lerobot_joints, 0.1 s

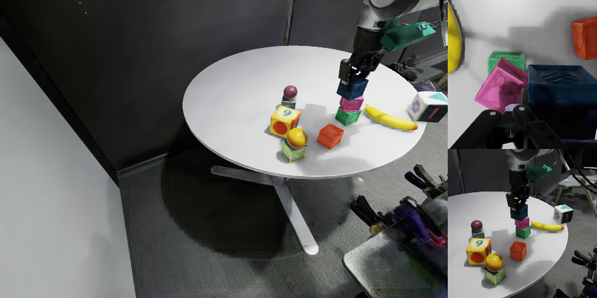R joints -6 12 2 -130 0 143 -5, 531 -45 168, -1 0 -100, 1 100 0, 54. Camera 142 540 540, 66 -24 -71, -42 -90 -9
{"j1.pos": -6.4, "j2.pos": 12.3, "j3.pos": 1.5, "j4.pos": -130.4, "j5.pos": 0.2, "j6.pos": 142.8, "j7.pos": -4.7, "grip.pos": 62}

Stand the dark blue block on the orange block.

{"j1.pos": -2.9, "j2.pos": 10.4, "j3.pos": 4.4, "j4.pos": -137.7, "j5.pos": -1.5, "j6.pos": 148.7, "j7.pos": -4.9, "grip.pos": 16}
